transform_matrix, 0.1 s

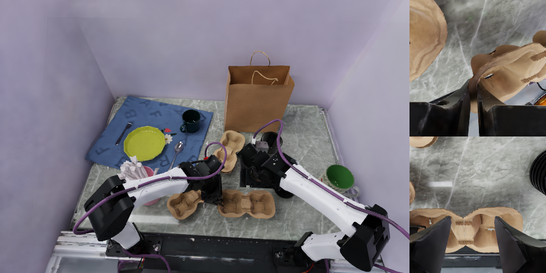R 217 -120 147, 42 1 -91, 0 -100 -1, 60. L 160 -8 80, 7 -48 -88, -2 -88 48, 9. Camera -120 39 935, 56 3 -83, 5 -100 0
right matrix: 0.909 -0.003 0.416 0.217 -0.006 -1.000 0.007 -0.120 0.416 -0.009 -0.909 0.147; gripper: 0.060
left matrix: 0.997 -0.020 0.073 0.160 0.018 -0.879 -0.477 -0.008 0.074 0.476 -0.876 0.080; gripper: 0.009

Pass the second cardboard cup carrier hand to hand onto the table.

right matrix: 0.897 0.049 0.439 0.253 0.025 -0.998 0.061 -0.143 0.441 -0.044 -0.896 0.161; gripper: 0.050
left matrix: 0.997 -0.022 0.073 0.158 0.014 -0.888 -0.459 -0.014 0.075 0.459 -0.885 0.041; gripper: 0.000
